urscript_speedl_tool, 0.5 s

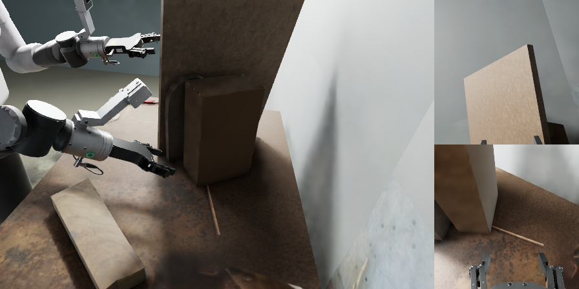R -92 402 505, 68 58 45, 54 2 -84, 70. L -157 225 803, 97 -17 -16, -12 25 -96, 70. Camera 608, 5 56 82, 100 -8 0

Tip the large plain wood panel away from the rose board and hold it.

speedl(in_tool([0.000, 0.000, 0.000, 0.00, 0.00, 0.00]), a=5) # right
rq_move(0) # right
speedl(in_tool([0.056, 0.063, -0.022, 0.01, 0.17, -0.14]), a=5) # left
rq_move(0) # left
